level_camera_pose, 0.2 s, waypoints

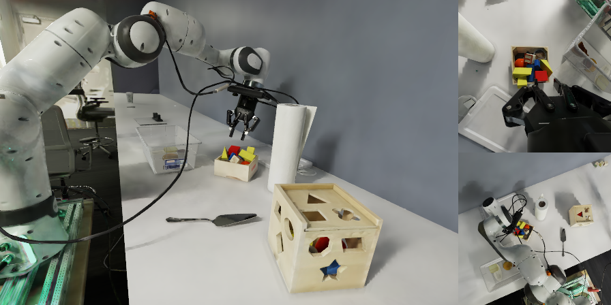R 42 222 890, -26 93 -26, -91 -14 39, 47. Camera 350, 1 31 95, 100 -5 0
R511555472474593474409486539047

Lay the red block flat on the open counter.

R511556473474593474410487541047
